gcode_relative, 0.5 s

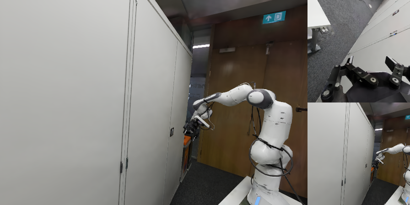R 454 170 345, -23 75 -62, 47 64 61, 88. Camera -131 963 686, 81 -58 -8, -58 -81 7

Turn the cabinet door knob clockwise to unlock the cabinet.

G91 G1 X78.6 Y-16.5 Z-14.5 A18.3 B13.1 C-26.7 S87.6
